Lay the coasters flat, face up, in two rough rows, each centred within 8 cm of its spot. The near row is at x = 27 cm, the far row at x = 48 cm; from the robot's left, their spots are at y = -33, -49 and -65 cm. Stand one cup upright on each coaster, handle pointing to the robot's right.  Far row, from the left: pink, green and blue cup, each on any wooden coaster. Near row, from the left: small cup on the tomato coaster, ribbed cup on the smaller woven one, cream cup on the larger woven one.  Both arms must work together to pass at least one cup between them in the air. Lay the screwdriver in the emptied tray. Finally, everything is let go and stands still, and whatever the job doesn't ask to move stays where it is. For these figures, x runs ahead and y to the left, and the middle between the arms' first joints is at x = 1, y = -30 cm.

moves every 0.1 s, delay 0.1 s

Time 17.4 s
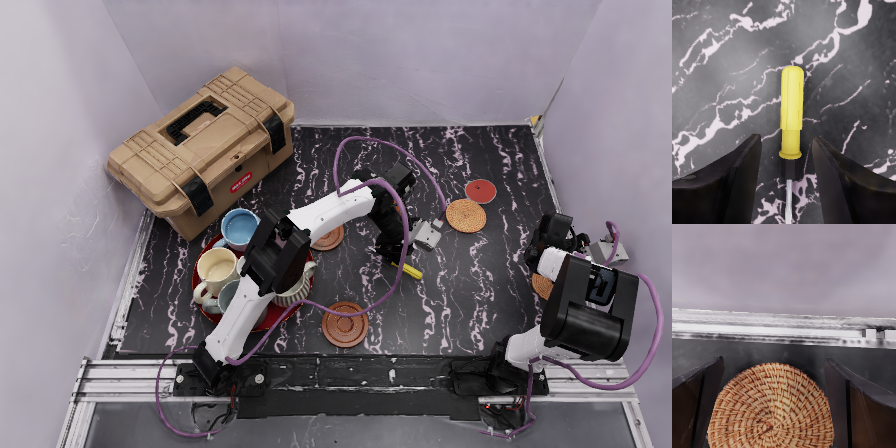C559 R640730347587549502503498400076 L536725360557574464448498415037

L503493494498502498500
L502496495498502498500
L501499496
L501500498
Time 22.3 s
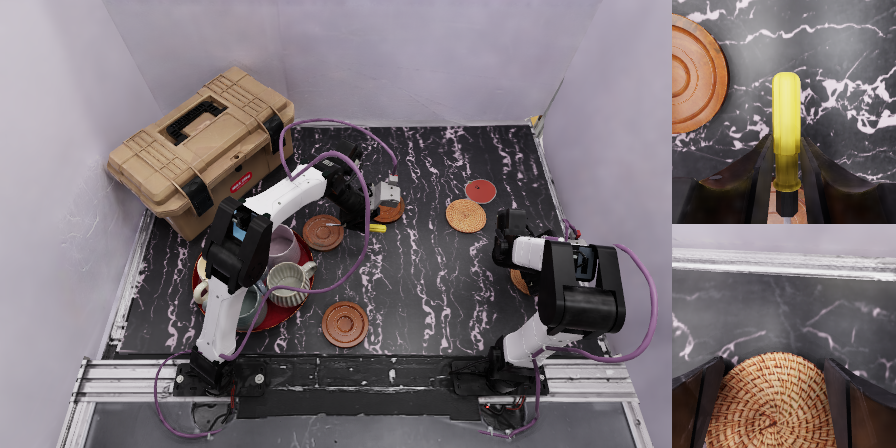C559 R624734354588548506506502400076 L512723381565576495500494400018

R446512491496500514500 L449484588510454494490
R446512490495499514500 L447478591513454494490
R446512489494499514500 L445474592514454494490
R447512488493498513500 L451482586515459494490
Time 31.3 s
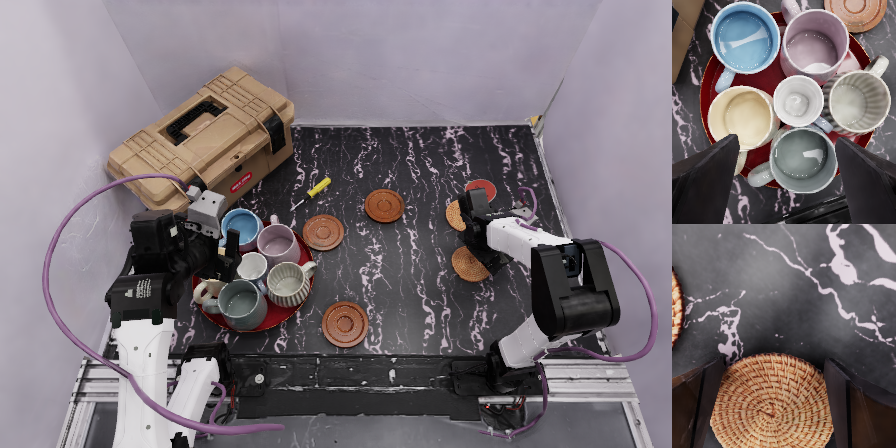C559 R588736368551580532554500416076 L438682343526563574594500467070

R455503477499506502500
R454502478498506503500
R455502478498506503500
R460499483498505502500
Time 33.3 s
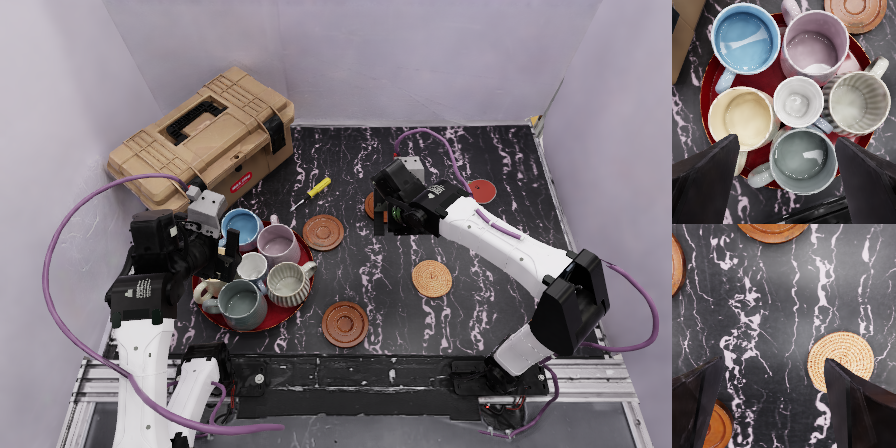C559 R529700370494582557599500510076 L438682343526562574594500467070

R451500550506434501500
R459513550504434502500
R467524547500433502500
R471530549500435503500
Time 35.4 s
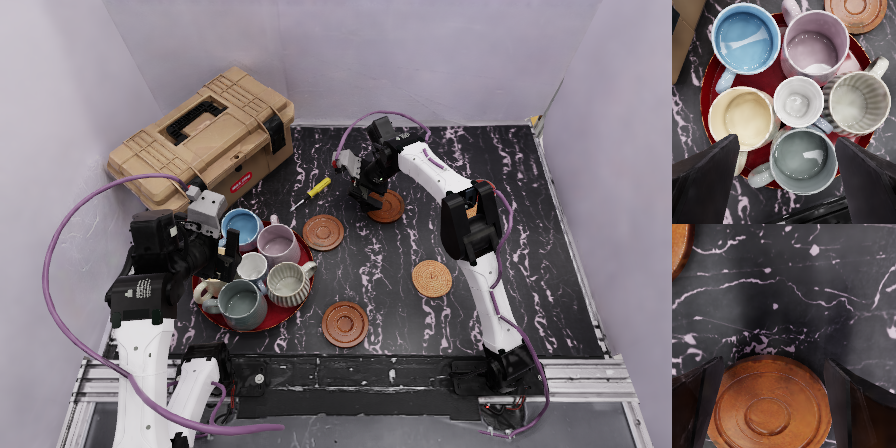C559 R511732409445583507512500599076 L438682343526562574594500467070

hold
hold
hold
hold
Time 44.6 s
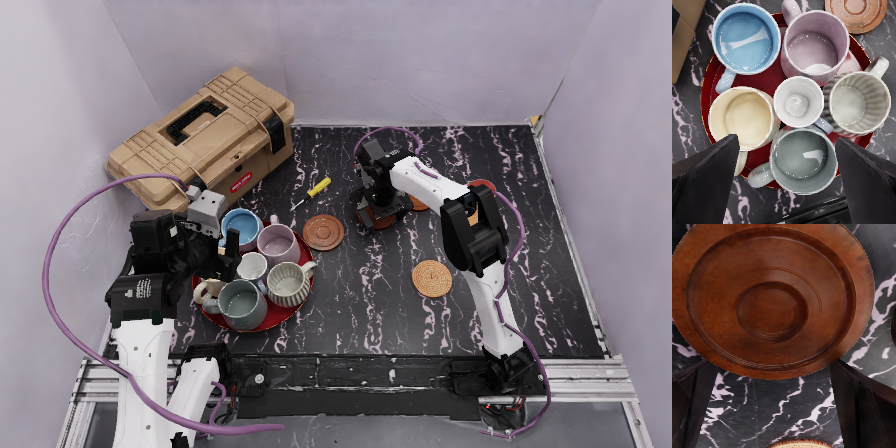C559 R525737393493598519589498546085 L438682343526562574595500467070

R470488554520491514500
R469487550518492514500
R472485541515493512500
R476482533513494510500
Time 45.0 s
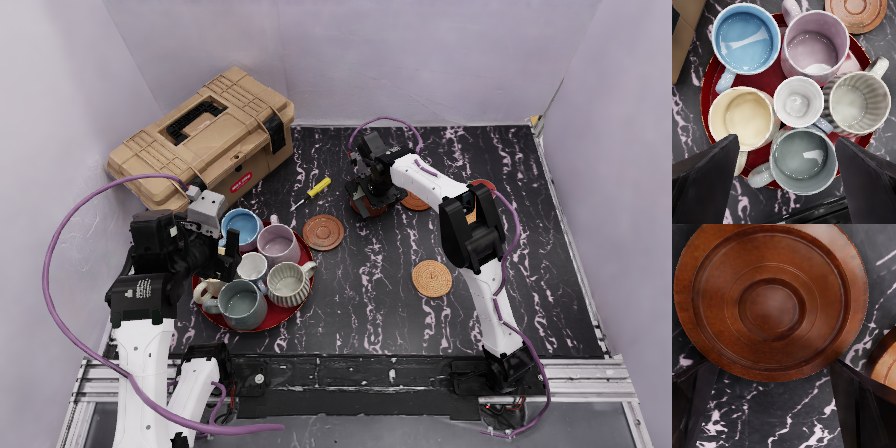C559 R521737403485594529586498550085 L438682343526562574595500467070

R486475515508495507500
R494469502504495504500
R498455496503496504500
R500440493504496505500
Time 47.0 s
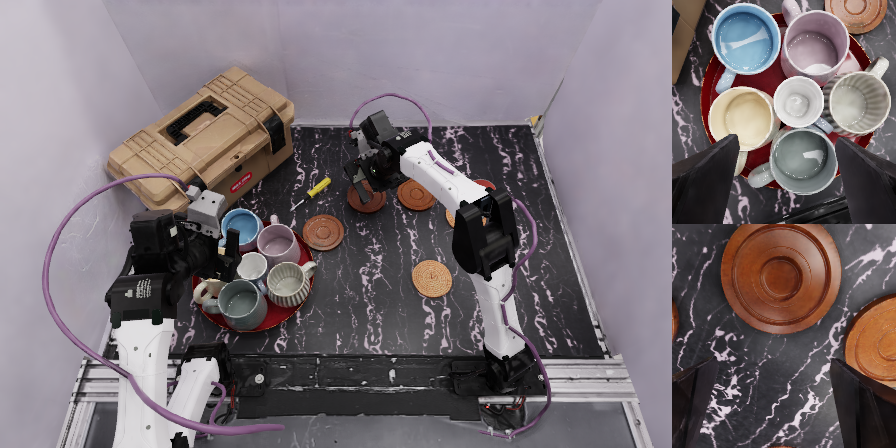C559 R519718404478590537585500552085 L438682343526562574595500467070

R501509497
R501509497
R502509497
R502508497
R502507498
R501505499
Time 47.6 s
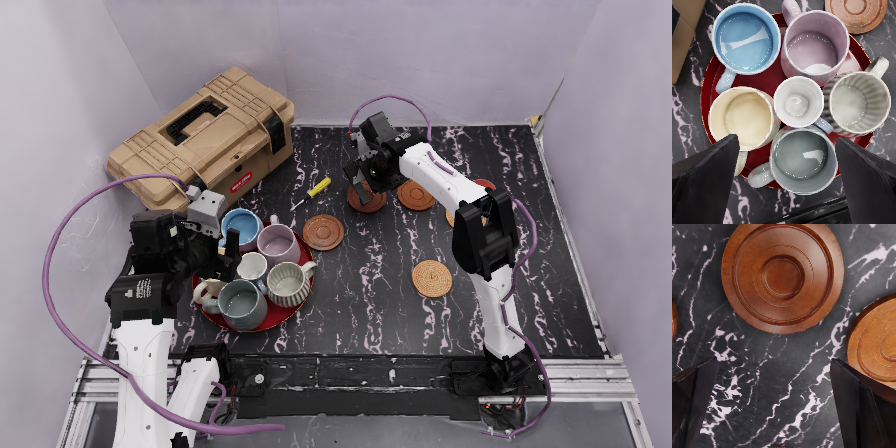C559 R519719404478591536585500552085 L438682343526562574595500467070

R501504500
R501503500
R500503500
R500503500
R500503500
R500502500
hold
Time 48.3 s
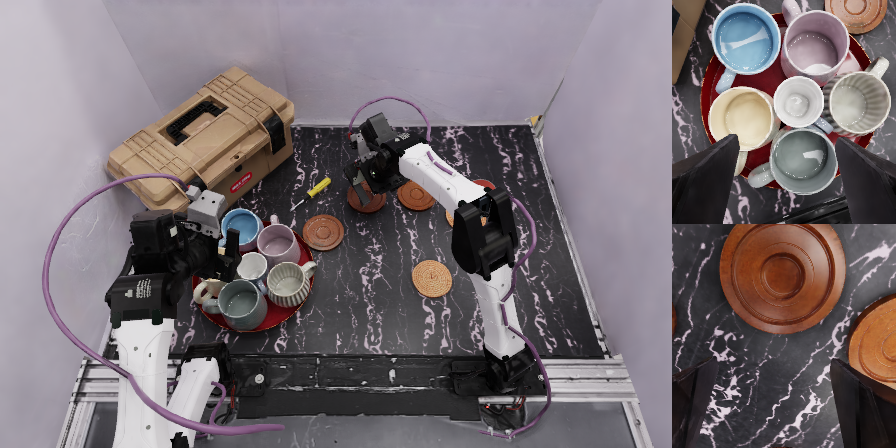C559 R519720403478591536585500552085 L438682343526562574595500467070

hold
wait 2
R504485499499500499508
R509472498499500499508
R519462509502501502506
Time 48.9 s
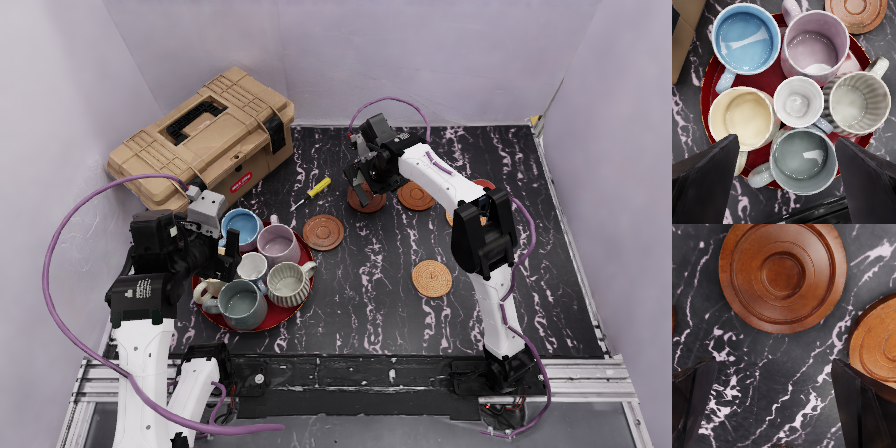C559 R519720403479591535585500552089 L438682343526562574595500467070

R529458519506502504500
R553473527508506504500
R573483534510511505500
R584490534511513504500
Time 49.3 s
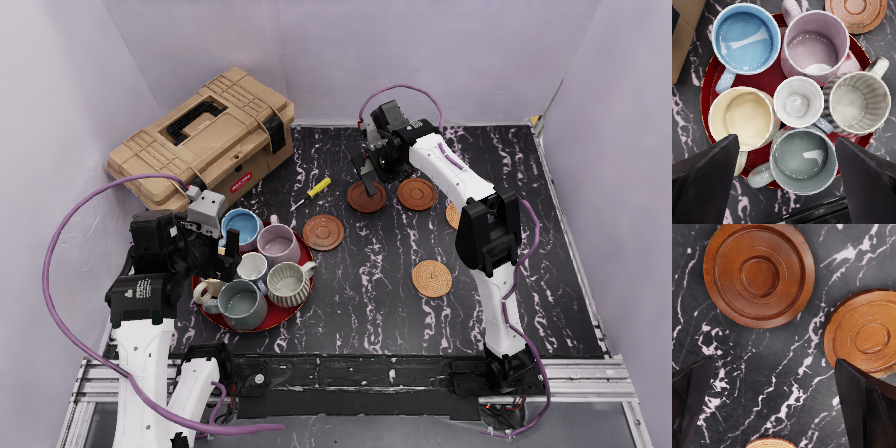C559 R527715408478590537587501549091 L438682343525562574595500467070

R586492535513514504500
R582494536514513504500
R580498535513512503500
R580496536514512502500
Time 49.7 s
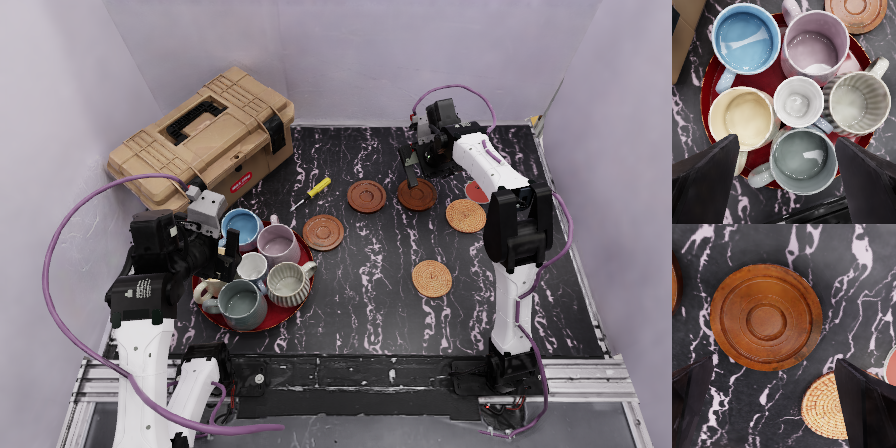C559 R556721417484589543594501533091 L438682343525562574595500467070

R582494537514512502500
R578497536513512501500
R574502534511511500500
R557516526508508500500
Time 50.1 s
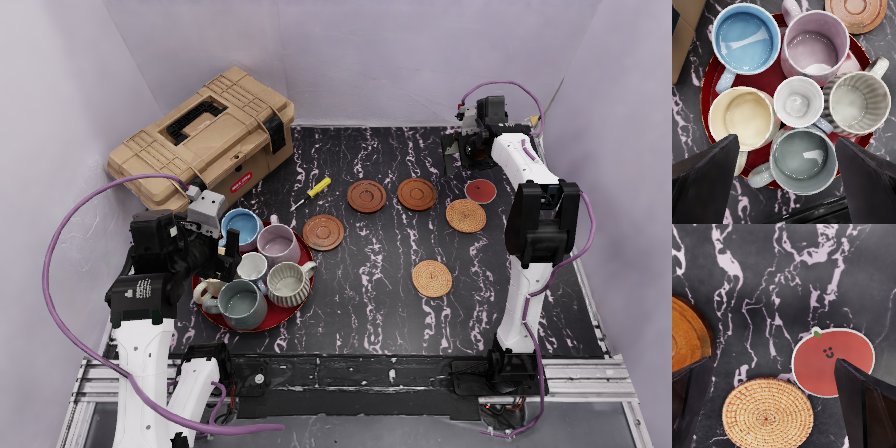C559 R582721426490584554599500517091 L438682343525562574595500467070

R543523521506506500500
R522522510503504500500
R508521502500503500500
R500515498
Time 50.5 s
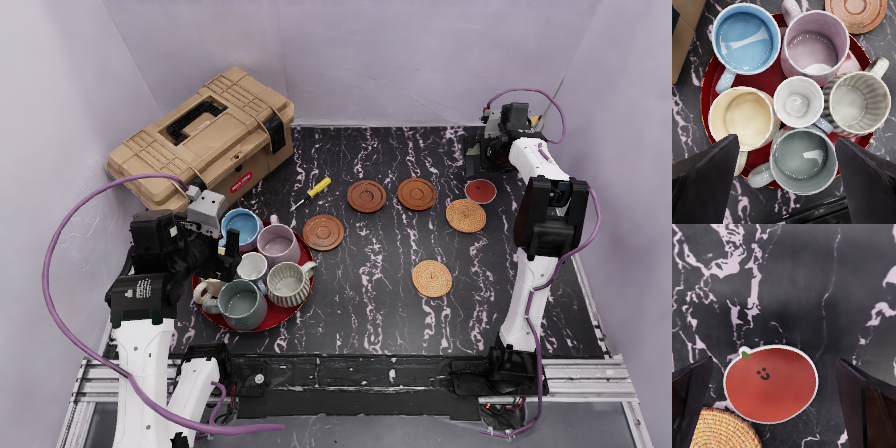C559 R595729430495583556600500509091 L438682343525562574595500467070

R500509499
R500503501
R500501502
R500501502
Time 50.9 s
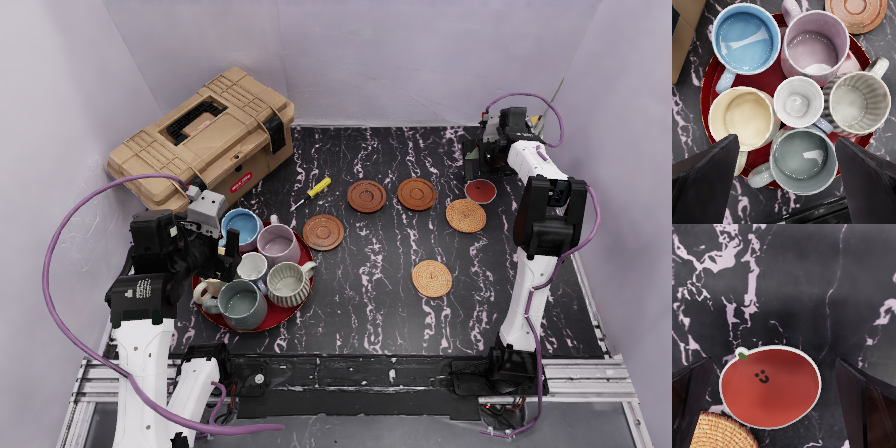C559 R595732429495584555600500509091 L438682343525562574595500467070

hold
hold
hold
hold
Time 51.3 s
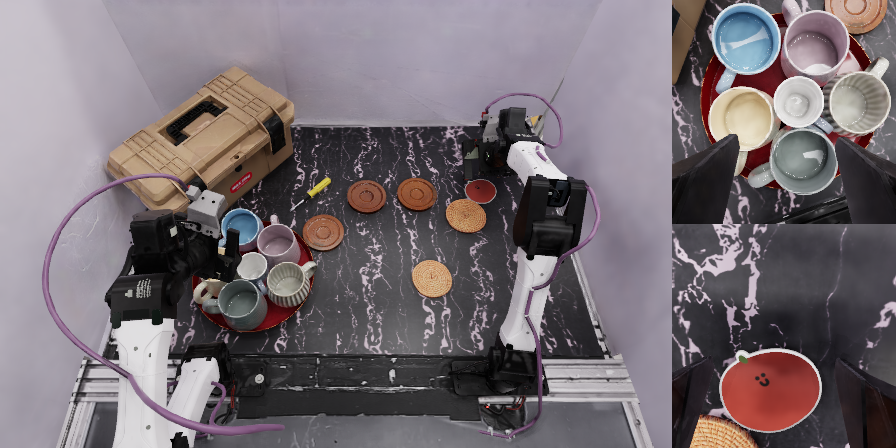C559 R595732429495583556600500508091 L438682343525562574595500467070

hold
hold
R500504498
R499507498
R499511497
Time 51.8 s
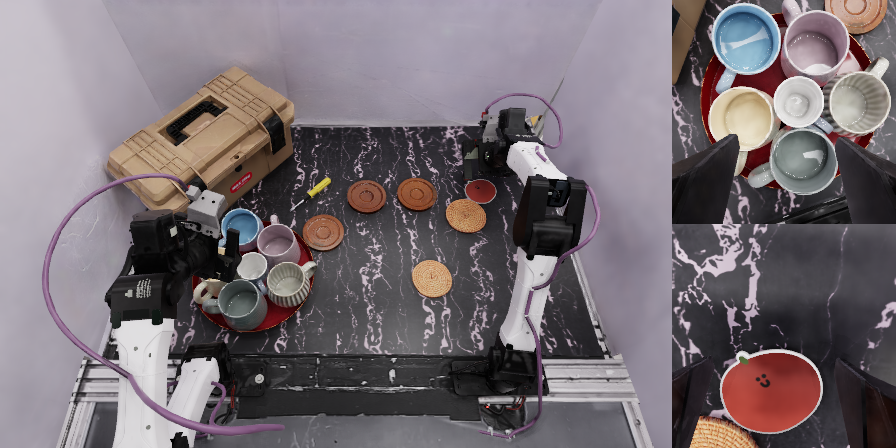C559 R595733429495583555600501508091 L438682343525562574595500467070

R498510498
R499509497
R499508495
R501504489
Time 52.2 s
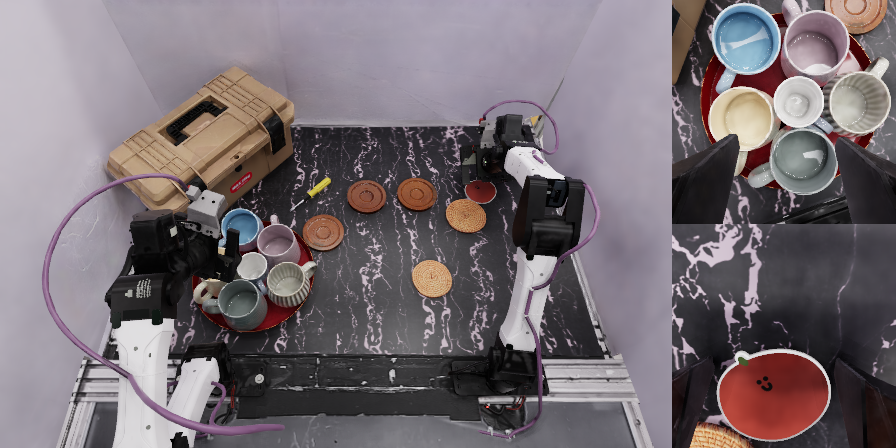C559 R594736428495583555600500508091 L438682343525562574595500467070

R501504480
R502504475
R502504471496500500500
R502504475494500500500
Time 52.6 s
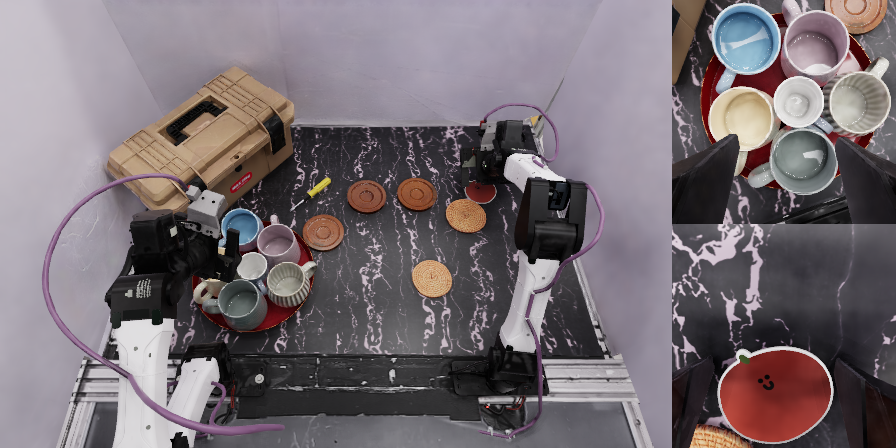C559 R594736427496580560600500507091 L438682343525562574595500467070

R502504480494500500500
R502504484494499500500
R503504484494499500500
R503504484494499500500
R502504484494499500500
R501504485494499500500
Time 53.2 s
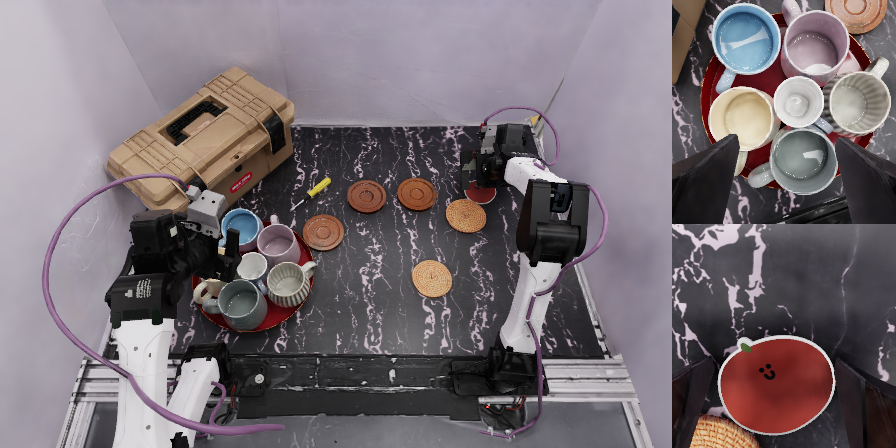C559 R594736425496580560600500507091 L438682343525562574595500467070

R501504487494499500500
R502503490496500500500
R502503492497500500500
R502503495
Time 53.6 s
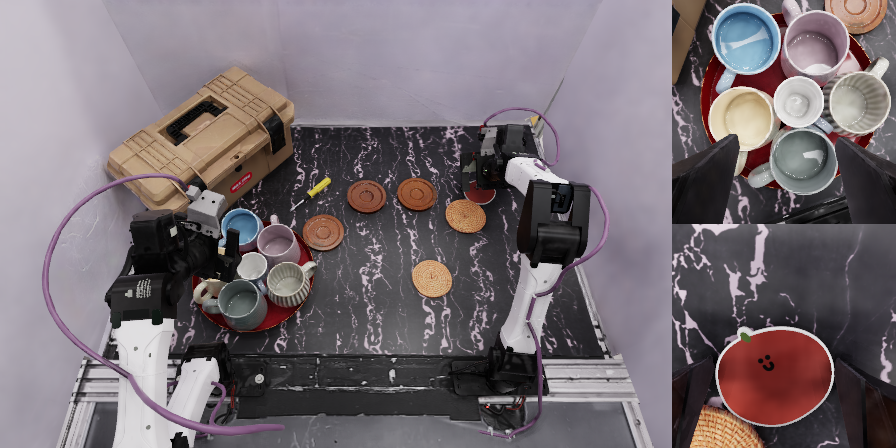C559 R594736423495581558600500508091 L438682343525562574595500467070

R501503497
R501502499
R501502499
R501503499
R501502499
R501503499
R501502499
R501502499
R501502499
R501502499
R501502499
R501501499499500500475
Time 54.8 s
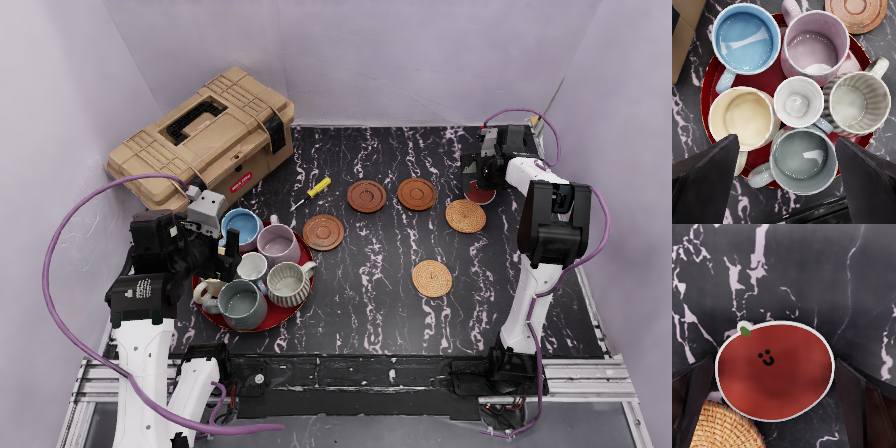C559 R594736422495582557600500509091 L438682343525562574595500467070

R500501500499500500475
R500499501500500500479
R499496502501500500480
R496473512509499500480
R494450522517498500490
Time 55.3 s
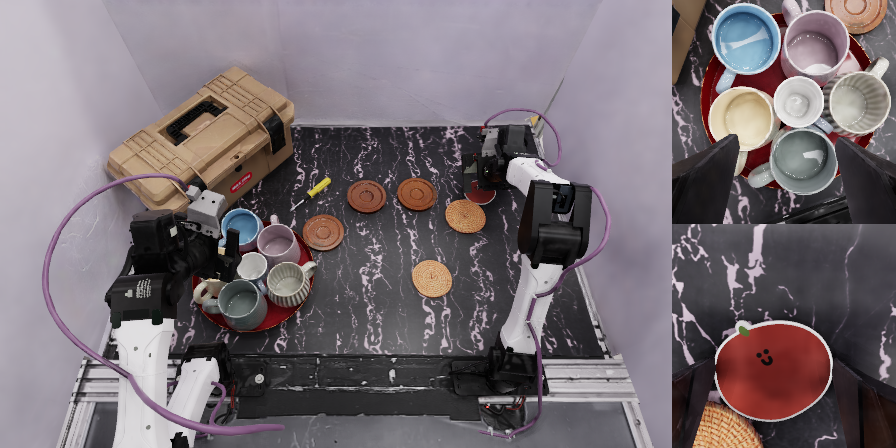C559 R594736422495582557600500509088 L438682343525562574595500467070

R491430523521499499490
R490410527526499498490
R484393525531500498490
R481385520533501498490
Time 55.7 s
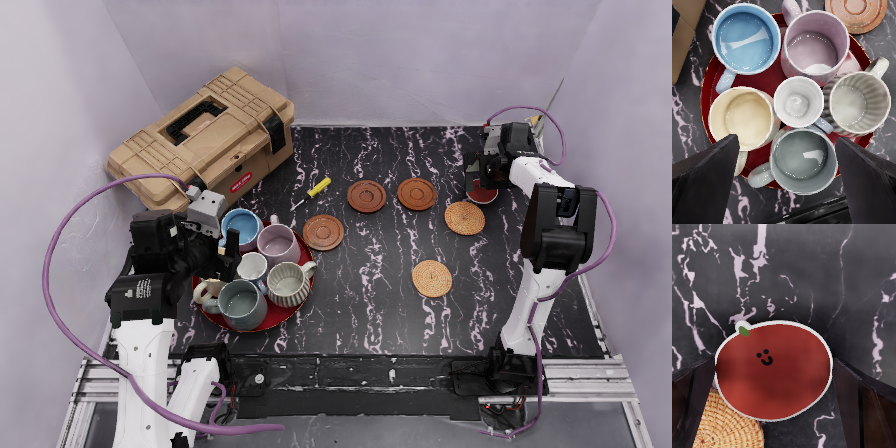C559 R594729420495580560600500508088 L438682343525562574595500467070

R461405501527499499490
R443427487522497499490
R429455472514496500490
R425471465510495501490
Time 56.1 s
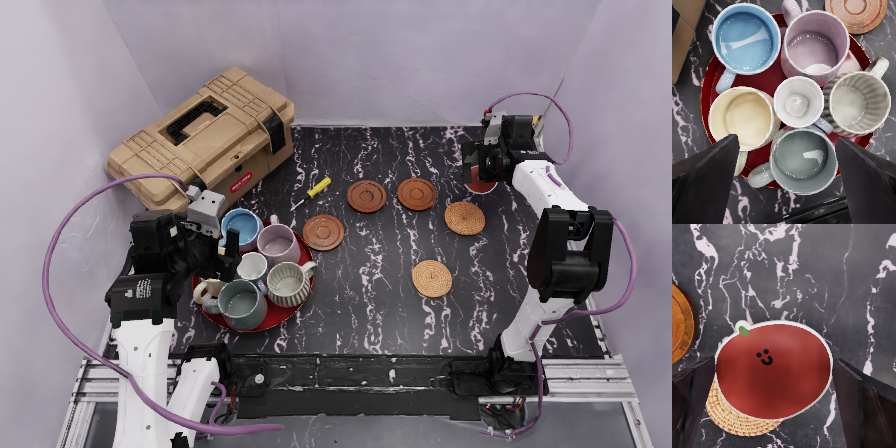C559 R584712412494573568599498510088 L438682343525562574595500467070

R427476463508496502490
R430478460507498502490
R430477461507499503490
R428476463508499503490
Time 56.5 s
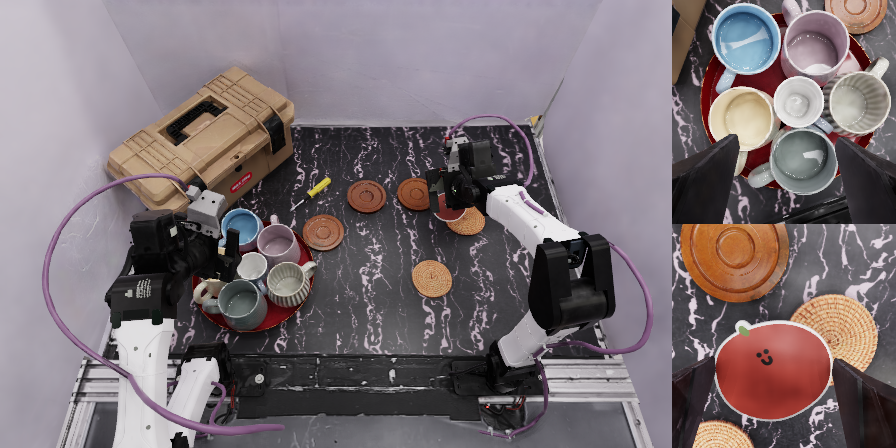C559 R562714393489578562598498519088 L438682343525562574595500467070

R427477464508499504490
R427479463508499505490
R424478464508499506490
R421475465508500508490
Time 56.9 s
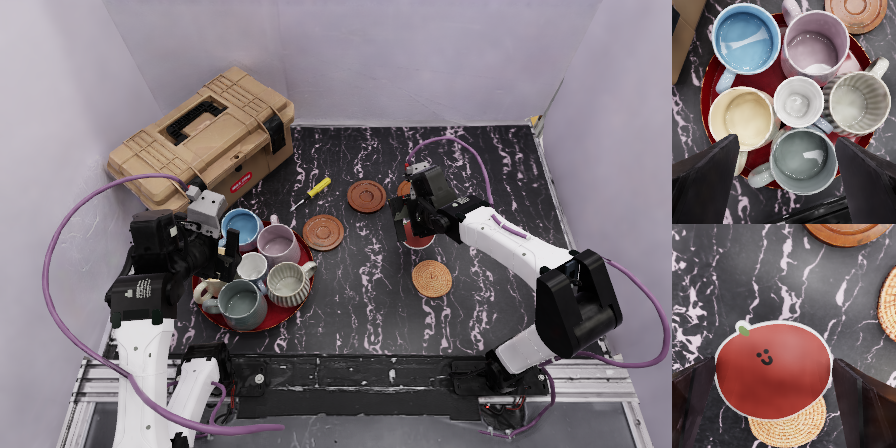C559 R540716374485581557596498528088 L438682343525562574595500467070

R424479465507499507490
R428484465505499506490
R436493477506499507490
R442503486506500508490
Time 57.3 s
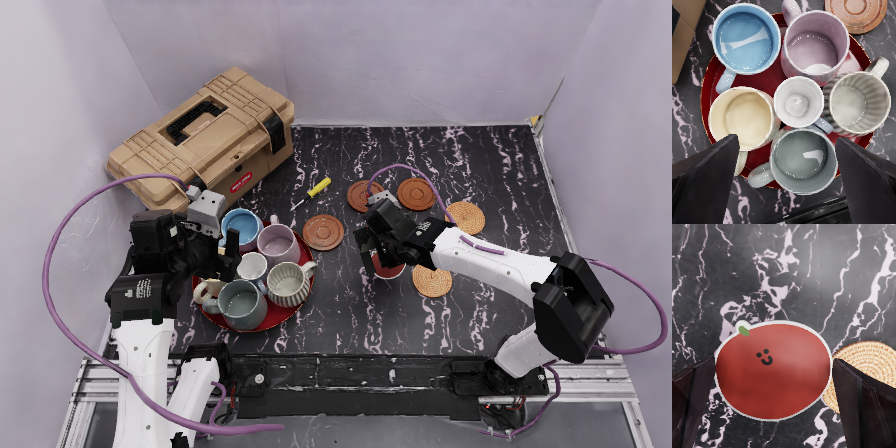C559 R522718356483584551593497536088 L438682343525562574595500467070

R461508497505500506490
R475509503505499505490
R480500510506500507490
R479492512508499508490
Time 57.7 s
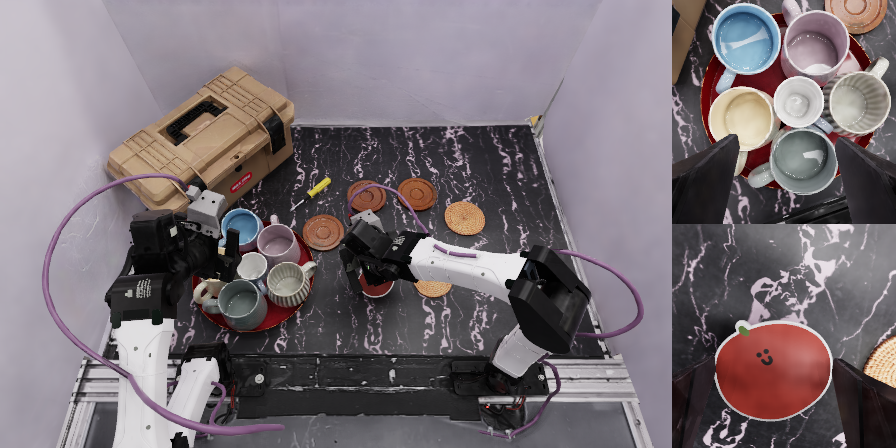C559 R517726349486588546592494538088 L438682343525562574595500467070

R473485515509499510490
R472483516509499510490
R473483516509499510490
R473483516509499510490
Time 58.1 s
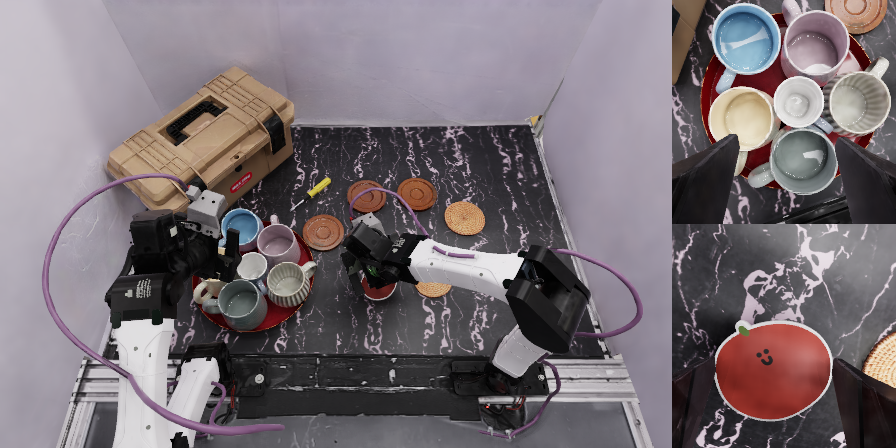C559 R518727349487588545592494538088 L438682343525562574595500467070

R474483515509499510490
R476484514508500509490
R480486512507500507490
R486489510506500505490
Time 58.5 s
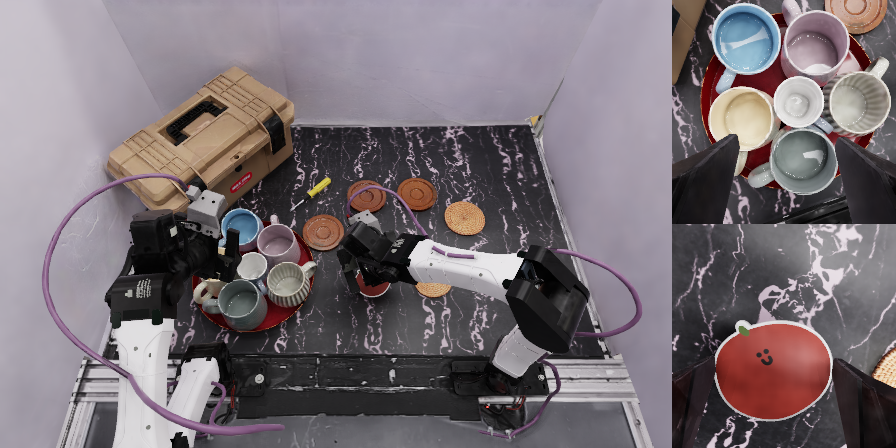C559 R514725351482585549592497539088 L438682343525562574595500467070

R494495506503501503490
R499499502
hold
R502501499
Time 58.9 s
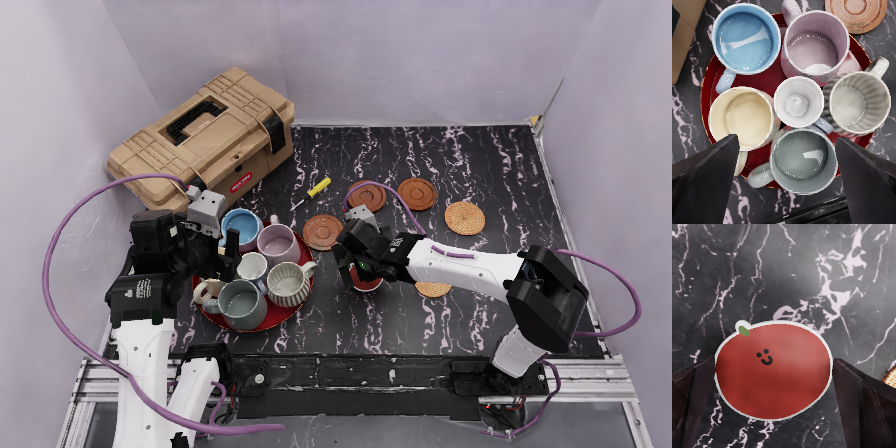C559 R511723353479582553592499538088 L438682343525562574595500467070

R502501499
R502501499
R502501499
R502501499
R502501499
R502501499
R502501499
R494503504502500503490
R486505510505500508490
R488517508504500506490
R495530503502500503490
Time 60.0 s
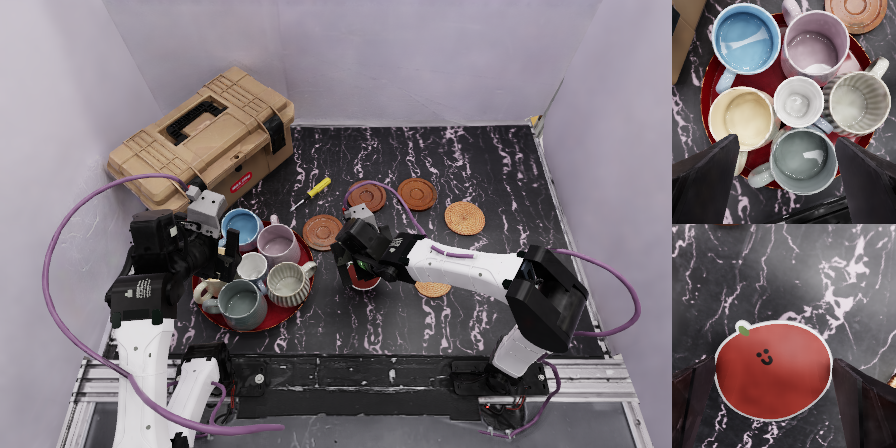C559 R509723354476581554593502538088 L438682343525562574595500467070

R506539495498499497490
R513539491496500494490
R510525493497500496490
R505514496
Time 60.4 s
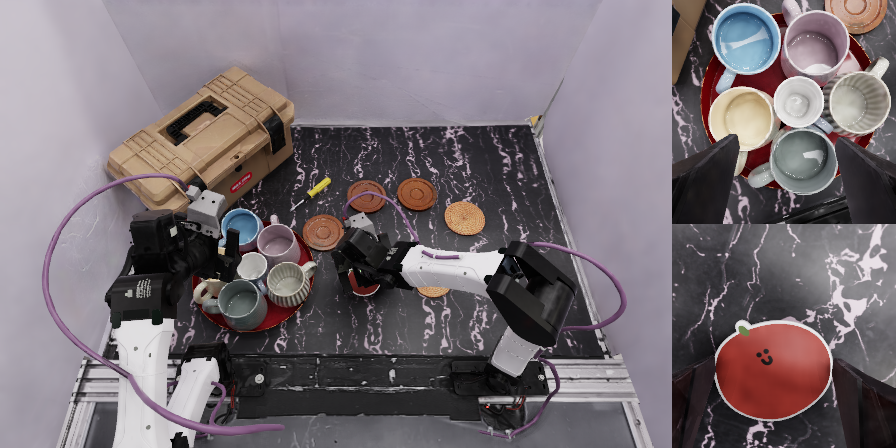C559 R510733353479582553593500538088 L438682343525562574595500467070

R502507498
R502505499
R503506498
R503506498
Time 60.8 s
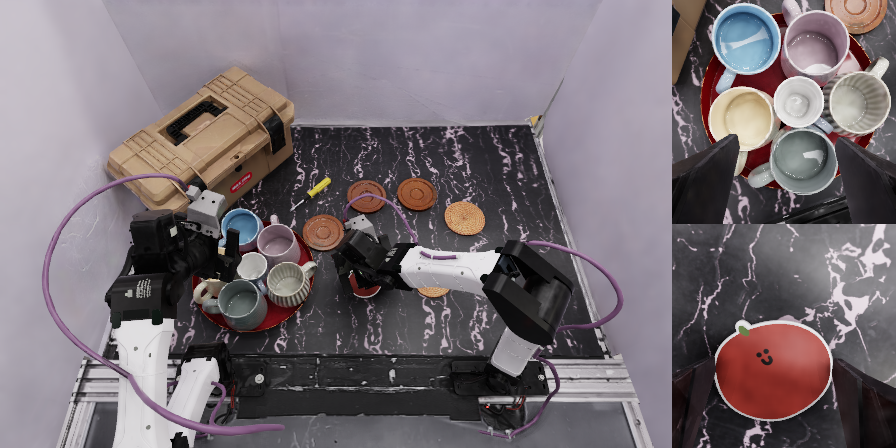C559 R511734353479583552593499538088 L438682343525562574595500467070

R503505498
R502503499
hold
hold
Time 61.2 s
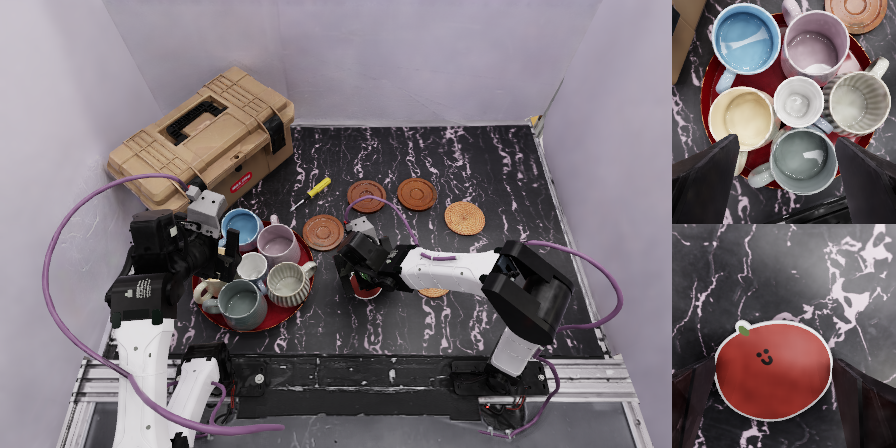C559 R511735353480583552593499538088 L438682343525562574595500467070

hold
hold
R500497499500499499514
R500494499500499499505
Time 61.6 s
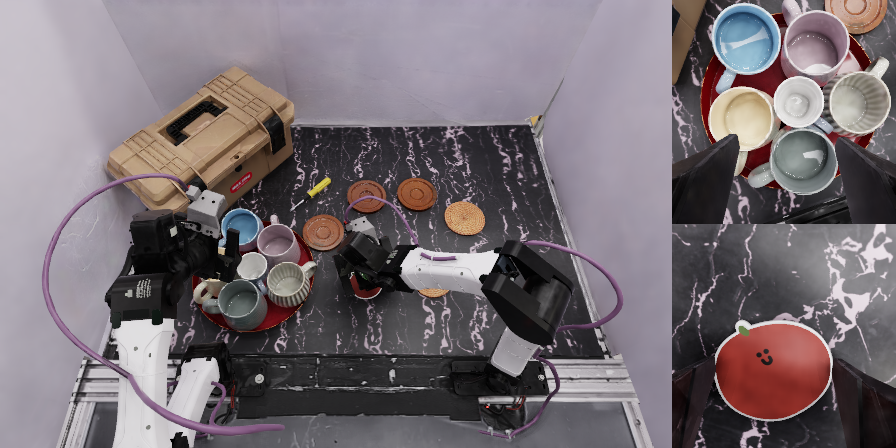C559 R511735353479583552593499538088 L438682343525562574595500467070

R503486499499499498505
R507478499498499497500
R509459500497497497500
R507440501498495499500
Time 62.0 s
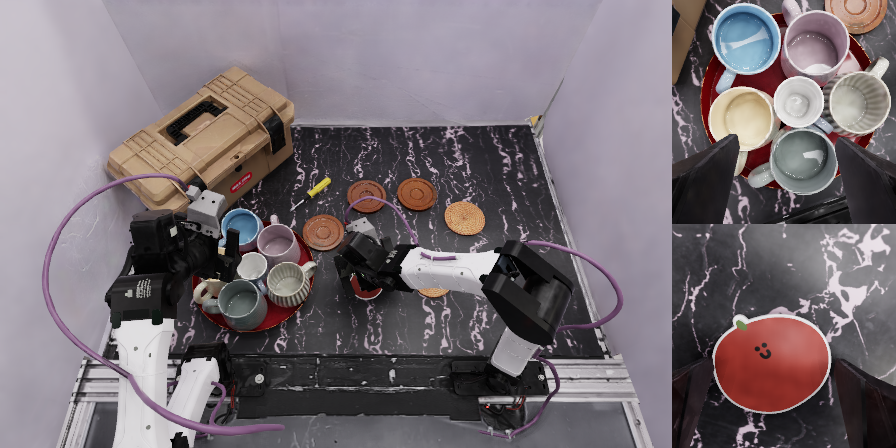C559 R513735352482584551593497538091 L438682343525562574595500467070

R517430516500496502500
R529431527500497503500
R547451541500499501500
R556468549499500500500
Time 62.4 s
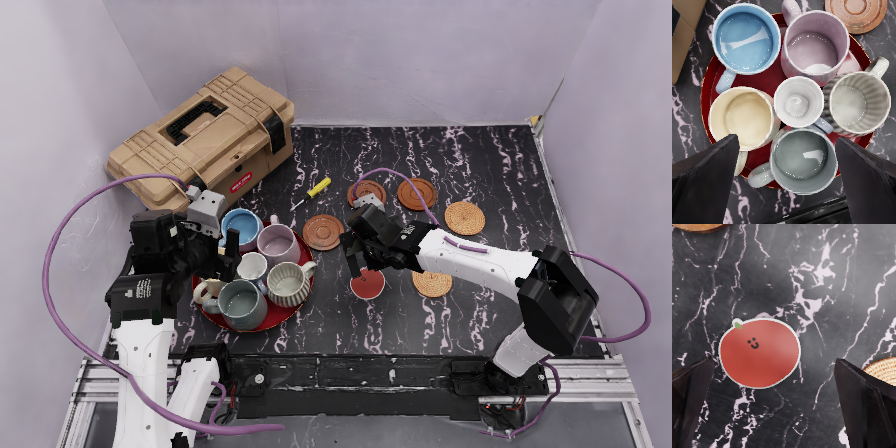C559 R517717360479582553593500537091 L438682343525562574595500467070

R559479553500499500500
R557481556502499502500
R554481560505498503500
R552485564506498503500
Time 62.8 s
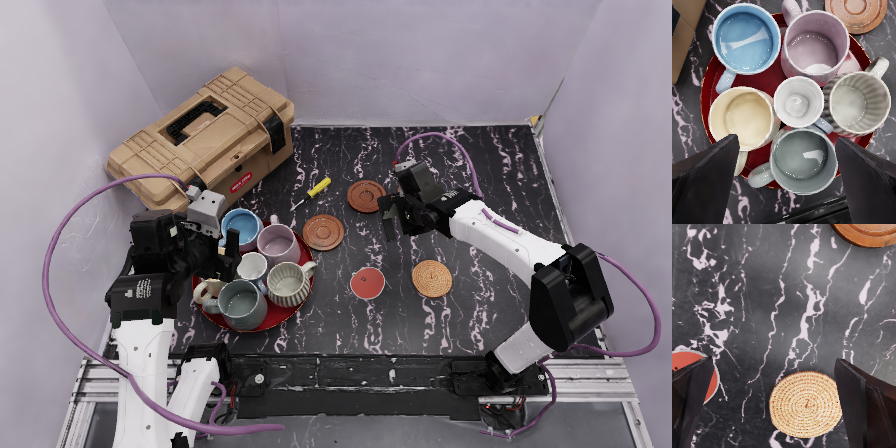C559 R539713378485583554596500527091 L438682343525562574595500467070

R552493566505498502500
R553498566505498501500
R554501566505499501500
R555502565506499501500
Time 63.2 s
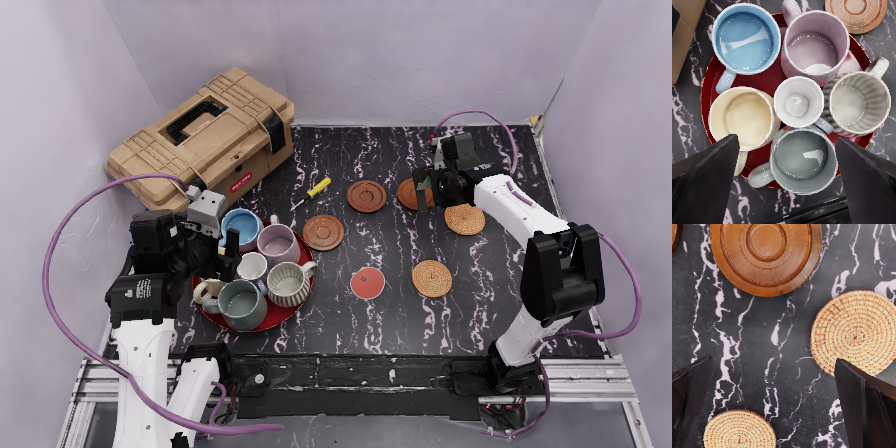C559 R560715396489582556598499520091 L438682343525562574595500467070

R548506560507499502500
R542511556507499502500
R525522537505498502500
R512531524503497501500
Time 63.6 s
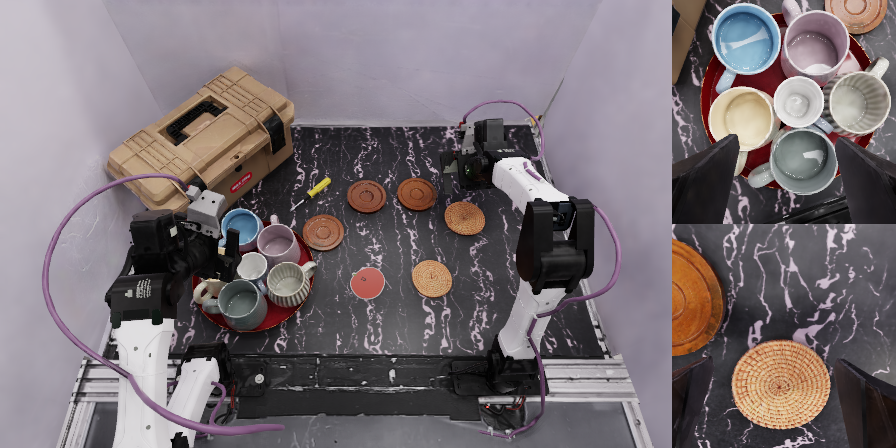C559 R578722412494582557599499513091 L438682343525562574595500467070

R501528508501497501500
R495525499498499501500
R494515497
R494506500
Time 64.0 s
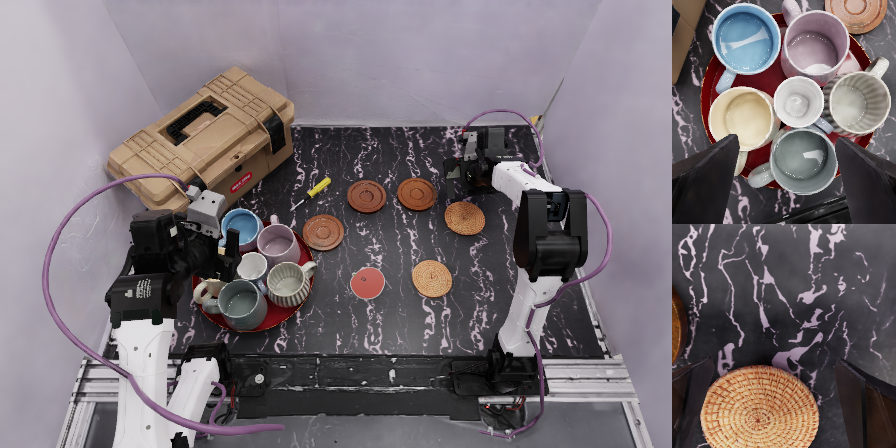C559 R581732414494583555599499512091 L438682343525562574595500467070

R494500502
R494499502
R494499502
R493499501
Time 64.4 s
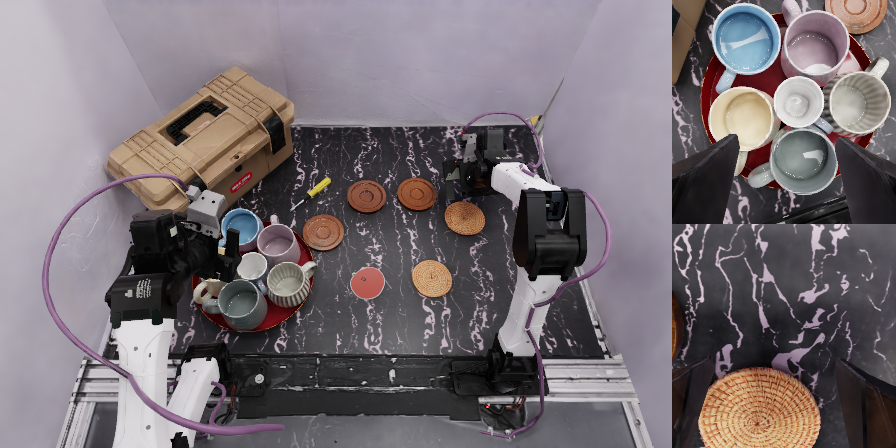C559 R581733414494583555599499512091 L438682343525562574595500467070

R494499501
R495500501
R497500501
hold
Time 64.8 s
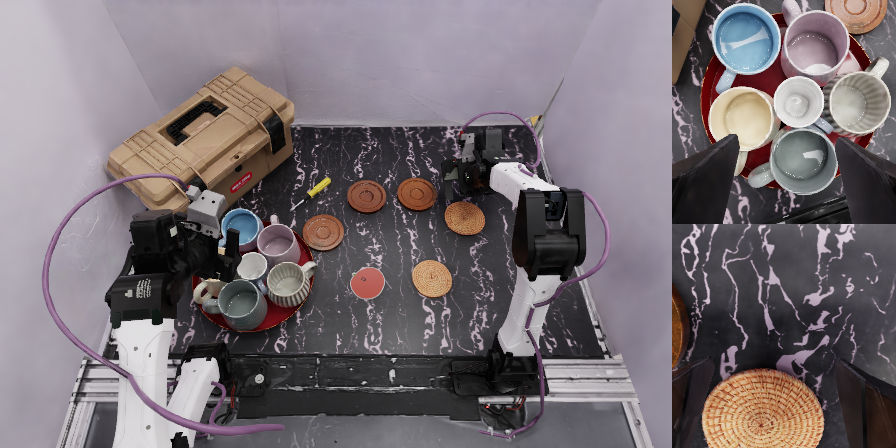C559 R580733414494583555599499513091 L438682343525562574595500467070

hold
hold
hold
hold
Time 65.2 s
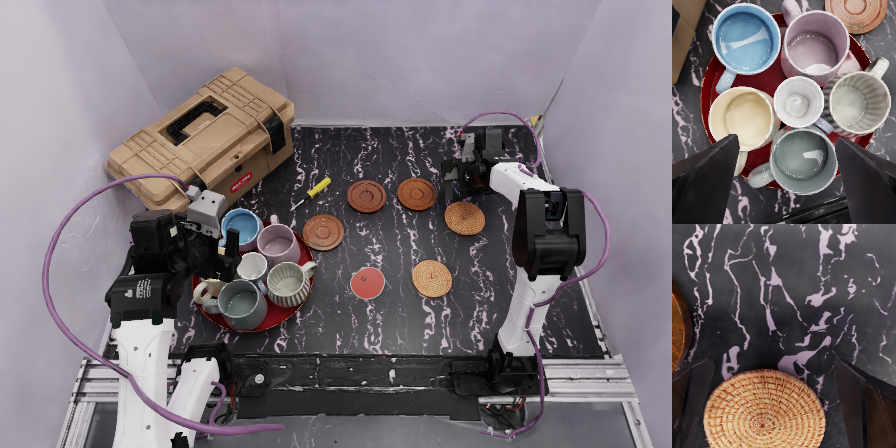C559 R580733414493583555599499513091 L438682343525562574595500467070

hold
R498501502502500500491
R496501503504500500491
R494504501504500500493
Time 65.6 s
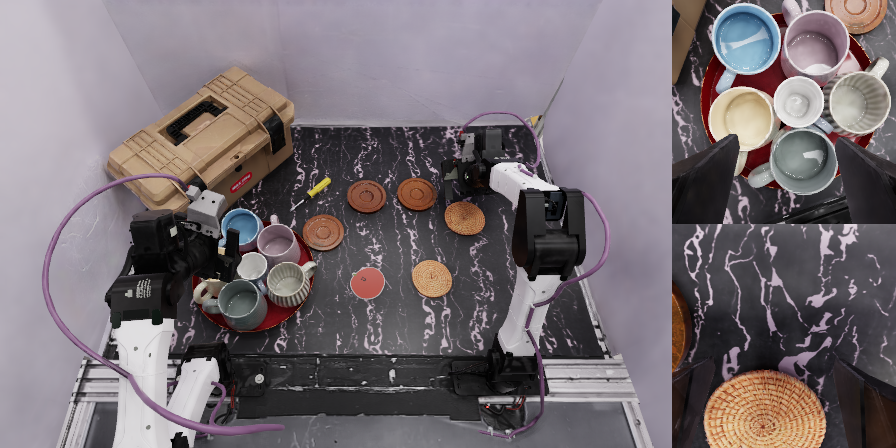C559 R580733414493583556599500513087 L438682343525562574595500467070

R493505498503500500500
R494505497
R496504497503500499500
R503501492503501499500
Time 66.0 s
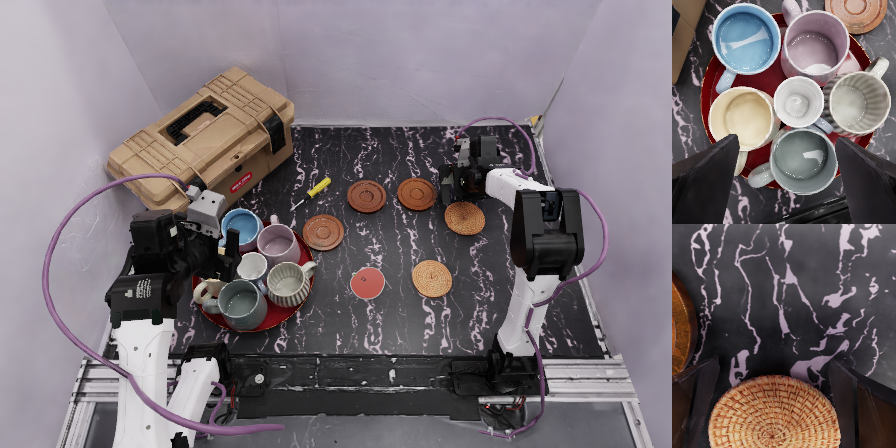C559 R577736414492582557599500514083 L438682343525562574595500467070

R508501485
R512502473500499499500
R516502463498498499500
R519503451496497499500
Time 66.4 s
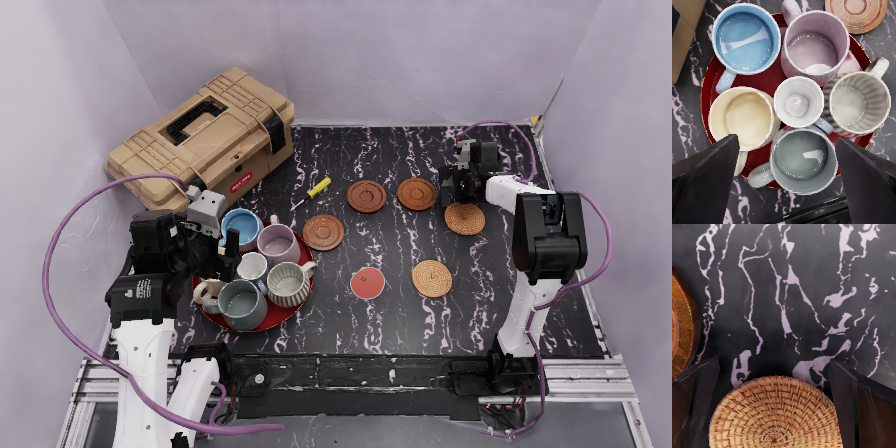C559 R577736412492578562599500514083 L438682343525562574595500467070

R522503445495498499500
R523503443496498499500
R522503443496499499500
R521504443496499498500
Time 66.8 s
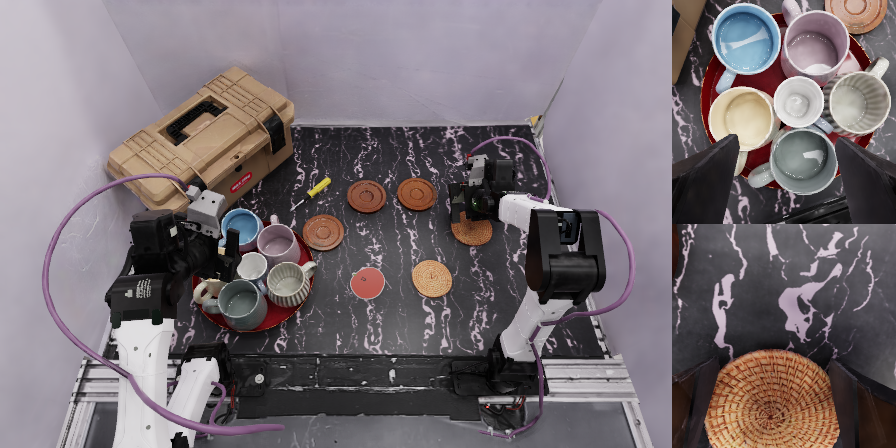C559 R583736398490578561599500515083 L438682343525562574595500467070

R521504444496499498500
R519506441494499499500
R519508438492499499500
R515507440491499500500
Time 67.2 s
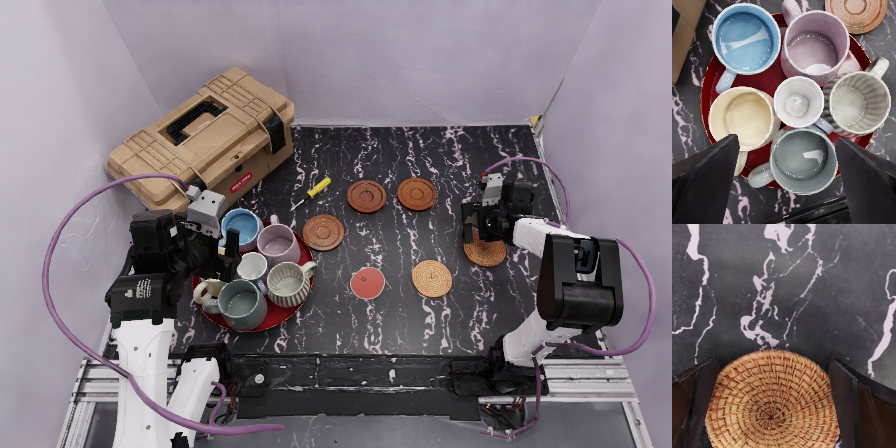C559 R588736384491578561599500514083 L438682343525562574595500467070

R512507442489499500500
R509501457491499500500
R508496470494499500500
R502488482494499500500
